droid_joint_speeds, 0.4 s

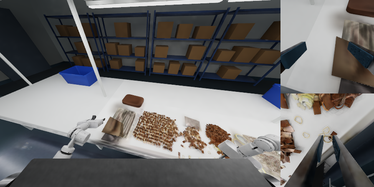R joints -41 10 -7 -90 81 43 73, 207 -638 53, 0 0 -100, -86 -52 0, 20. L joints -82 -87 110 -115 17 63 -21, 509 416 129, 73 2 -69, 0 -100 -3, 94. Torso joints 297. Base. Camera 59 1 830, 78 0 -63, 0 -100 0

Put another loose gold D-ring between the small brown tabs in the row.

[0.12, 0.43, -0.04, -0.62, -0.81, 0.40, 0.43, 0.85, 0.00, 0.00, 0.00, 0.00, 0.00, 0.00, 0.00, 0.00, 0.000, 0.000, 0.000, -0.002]
